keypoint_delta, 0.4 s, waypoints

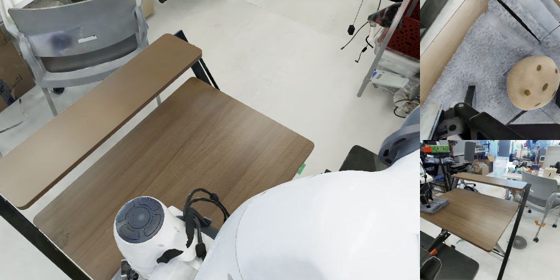R -103 798 202, -2 100 3, -99 -2 -11, 89. Camera 812, 0 81 58, 100 0 0

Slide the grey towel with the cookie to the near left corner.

R498464504504499491503502496
